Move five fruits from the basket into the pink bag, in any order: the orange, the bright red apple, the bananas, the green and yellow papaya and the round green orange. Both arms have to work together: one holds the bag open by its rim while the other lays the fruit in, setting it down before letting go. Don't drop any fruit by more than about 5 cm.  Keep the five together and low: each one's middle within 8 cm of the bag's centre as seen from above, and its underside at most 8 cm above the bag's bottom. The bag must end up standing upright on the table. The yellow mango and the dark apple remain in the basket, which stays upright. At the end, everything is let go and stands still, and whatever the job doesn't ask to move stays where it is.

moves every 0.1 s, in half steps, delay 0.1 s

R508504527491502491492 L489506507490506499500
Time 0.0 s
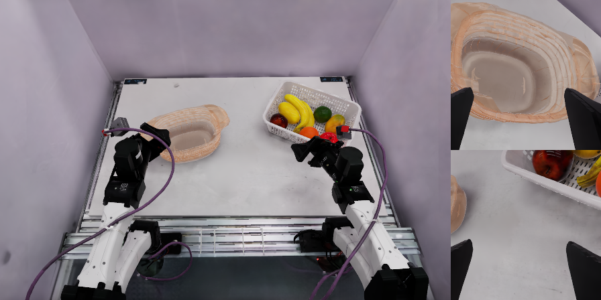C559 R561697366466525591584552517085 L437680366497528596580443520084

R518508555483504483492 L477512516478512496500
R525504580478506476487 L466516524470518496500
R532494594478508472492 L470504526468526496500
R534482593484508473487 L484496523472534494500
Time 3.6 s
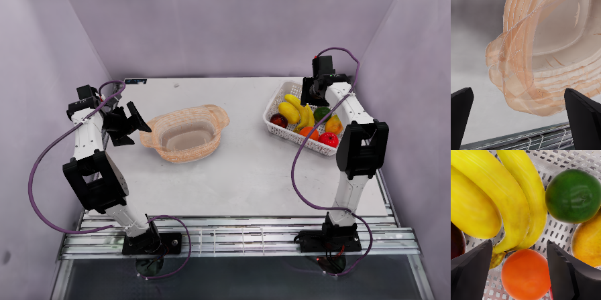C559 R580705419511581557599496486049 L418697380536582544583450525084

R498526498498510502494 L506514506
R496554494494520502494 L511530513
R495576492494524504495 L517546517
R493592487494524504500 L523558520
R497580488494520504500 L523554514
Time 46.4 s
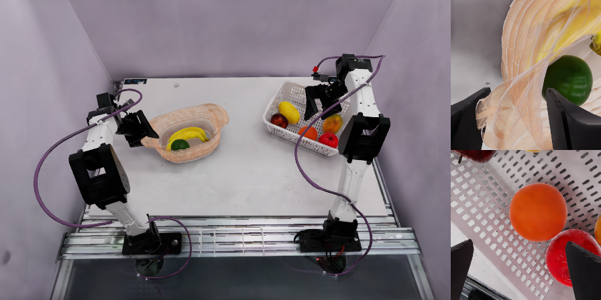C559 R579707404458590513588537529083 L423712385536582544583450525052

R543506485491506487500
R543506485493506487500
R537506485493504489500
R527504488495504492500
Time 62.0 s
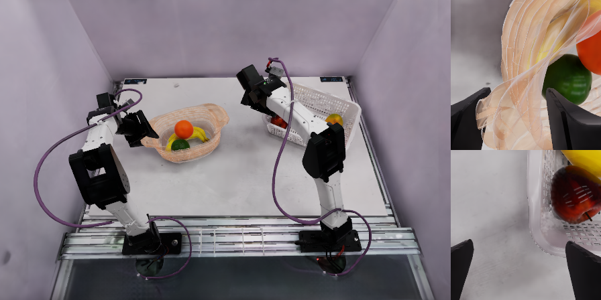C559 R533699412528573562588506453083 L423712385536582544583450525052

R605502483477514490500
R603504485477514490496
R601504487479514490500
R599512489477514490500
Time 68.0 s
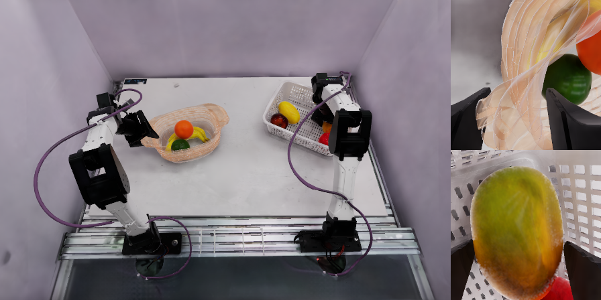C559 R607731409557581509567460437080 L423712385536582544583450525052

R503494512510502505500
R503494512510502505500
R503492512510502507500
R503492512510502507500
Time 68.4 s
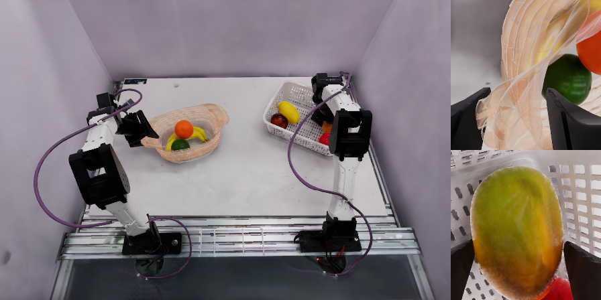C559 R607731409557581510567461437080 L423712385536582544583450525052

R503494512510502505500
R499494508506500504500
R496492506
R494492504
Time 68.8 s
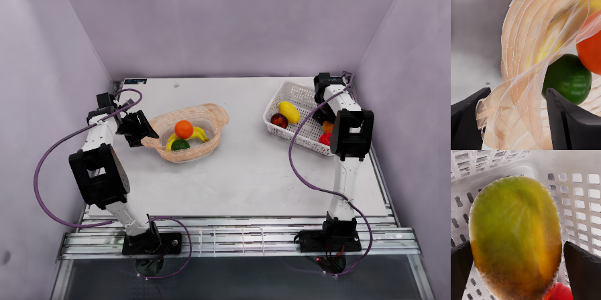C559 R608732410556582511567463435080 L423712385536582544583450525052

R494492504
R494492504
R494492504
R496492502
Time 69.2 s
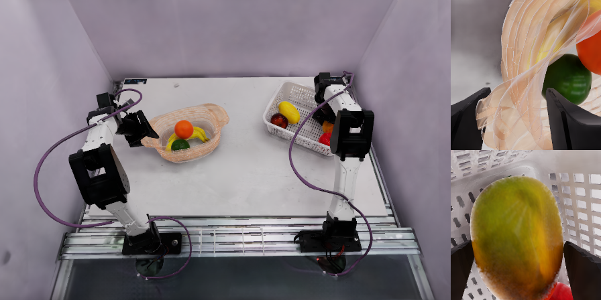C559 R608732410555582512567464435080 L423712385536582544583450525052

R496492502
R498492502
R500492502
R502492500
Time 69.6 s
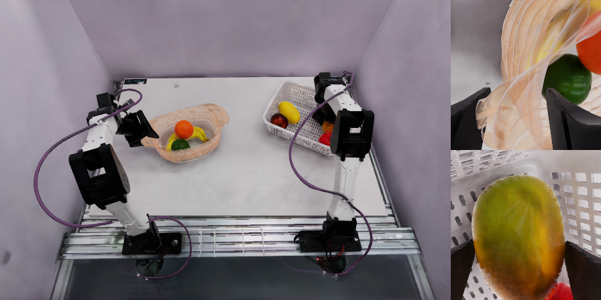C559 R608732410555583512568464435080 L423712385536582544583450525052

R502492500
R502492500
R502494500
hold
hold
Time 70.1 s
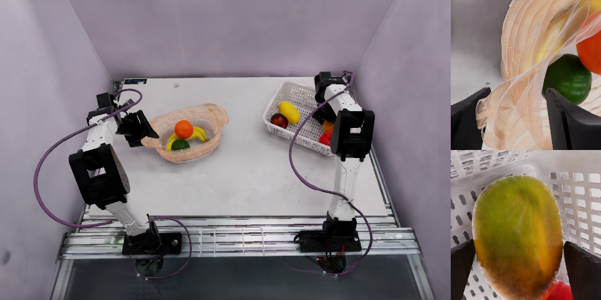C559 R608731411555583512568465435080 L423712385536582544583450525052

hold
hold
hold
hold
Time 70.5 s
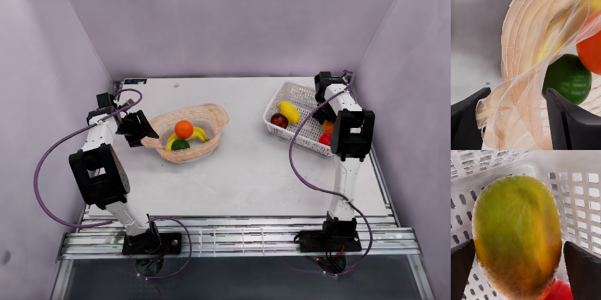C559 R608731411555583512568465435080 L423712385536582544583450525052

hold
R502502500500502498460
R502502500500502500460
R502502500500502498460
R502504500500502500460
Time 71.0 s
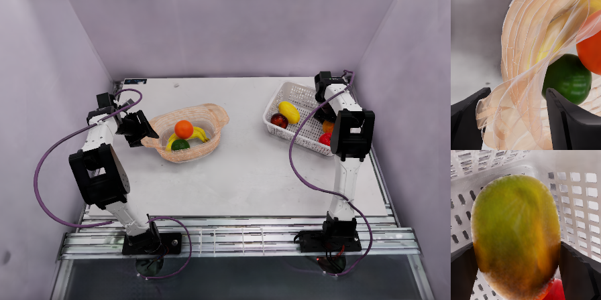C559 R608730411555583512567465435067 L423712385536582544583450525052

R500506500500500500460
R502504500500502500460
R500504500
R500504500
R500504500
R500504500
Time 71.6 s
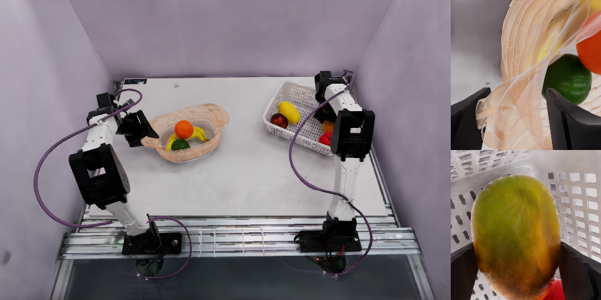C559 R608730411555583512567465435067 L423712385536582544583450525052

R500504500
R500504500
R502504498
R500504498
R500504498
R500504498
R500504498
R500504498
R500504498
R500504498498500500514
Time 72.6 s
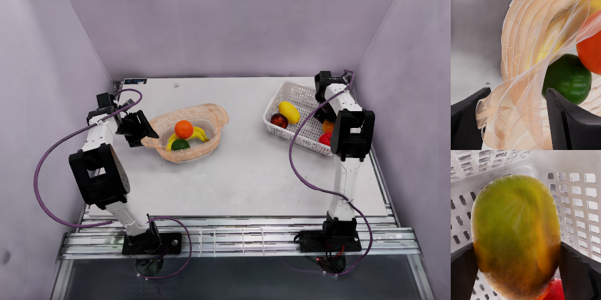C559 R608730411555582512567465434067 L423712385536582544583450525052

R500504498500498500513
R500504498500498500513
R500504498
R500504498
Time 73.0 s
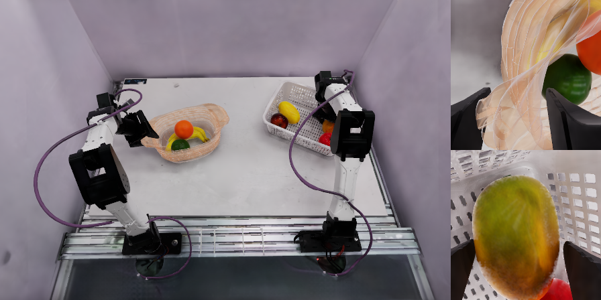C559 R608730411555582513567465434079 L423712385536582544583450525052

hold
hold
R487454511
R474406522
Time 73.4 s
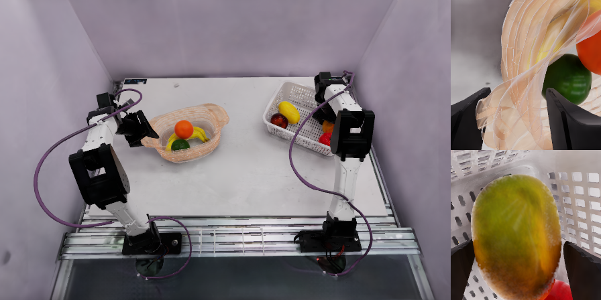C559 R608729411555582512567465435079 L423712385536582544583450525052

R454364525508494501500
R433356513514490503500
R411392480508486503500
R400406467510484505500
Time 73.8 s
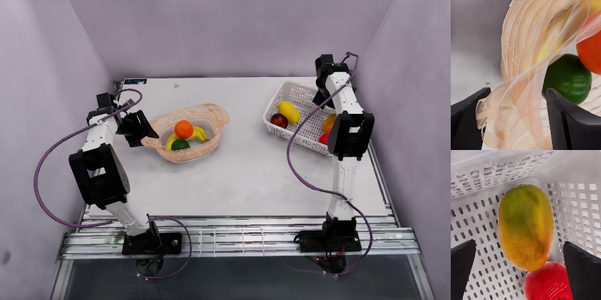C559 R601712416555581521570469436079 L423712385536582544583450525052

R401408477517478509500
R403418481521474511500
R405442485519470515500
R398466497517466517500
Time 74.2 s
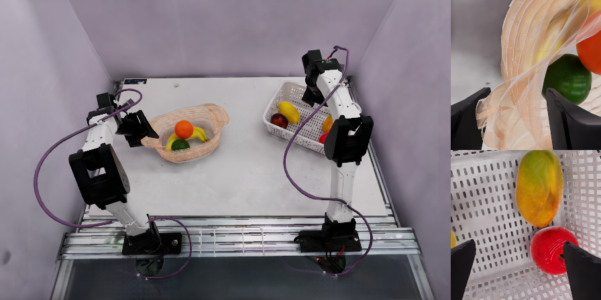C559 R588701412551580532577474442079 L423712385536582544583450525052

R390482502515464519500
R385486506517462521500
R383482506517462521500
R385474506519462521500
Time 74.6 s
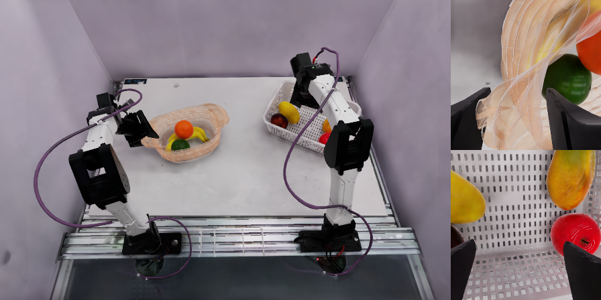C559 R574701410541581542587480454079 L423712385536582544583450525051

R383470508521462521500
R383472506519462521500
R381474504517462521500
R381474504517462521500
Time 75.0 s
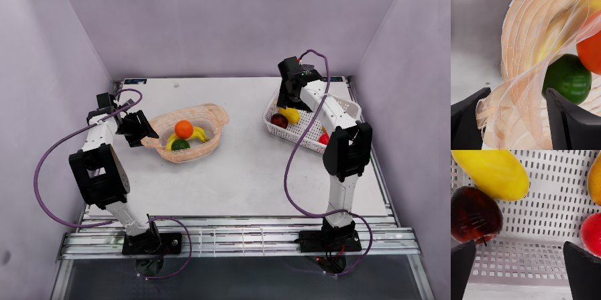C559 R558699410526580554595489470079 L423712384536582544583450525051

R382474502517462521500
R382474500517460521500
R382470500517460521500
R380470500518460523500
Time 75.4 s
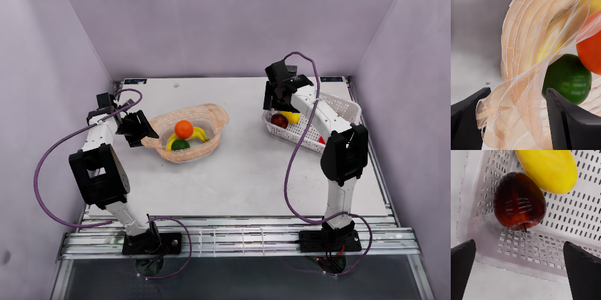C559 R545699409515579560598494483079 L423712384536582544583450525051

R380468500518460523500
R378470498516460523500
R378466500516460523500
R378466498516458523500
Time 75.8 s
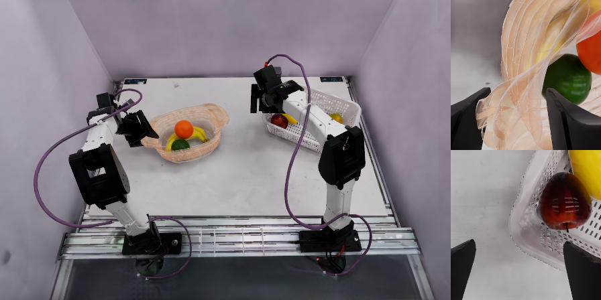C559 R530698408500576565600501499079 L423712384536582544583450525051

R376468497517458521500
R376470495517458521500
R374474495517458521500
R374478495515458521500
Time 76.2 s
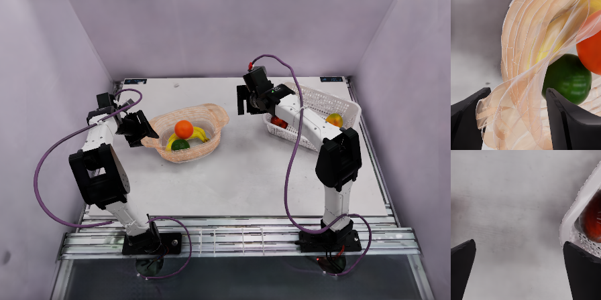C559 R514695407482571569598508518079 L423712384536582544583450525051

R374482497515458521500
R372488497513456519500
R368490499513456519500
R366486499513456519500
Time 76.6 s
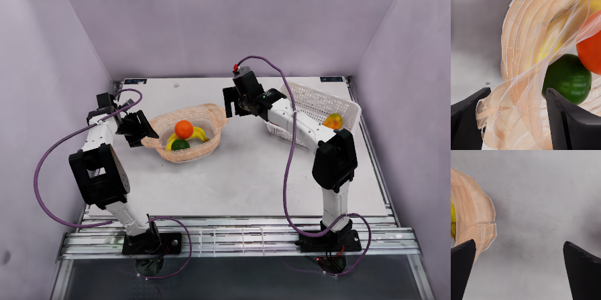C559 R501696405469567567594511533079 L423712384536582544583450525051

R364476499514456523500
R364468499516456523500
R364468499518454525500
R362472496516454523500
